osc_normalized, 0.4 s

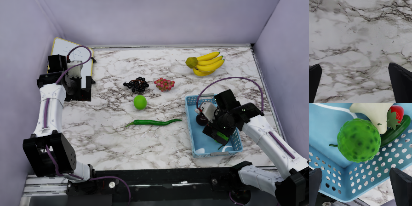R 187 -257 116, 24 7 -97, 81 -57 16, 88. L 333 355 173, 46 -2 -89, -3 -100 1, 89. Camera -145 47 964, 49 -2 -87, -3 -100 0

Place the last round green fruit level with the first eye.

[0.000, -0.003, -0.005, 0.000, -0.004, 0.000, -1.00, 0.000, 0.000, 0.000, 0.000, 0.000, 0.000, -1.00]
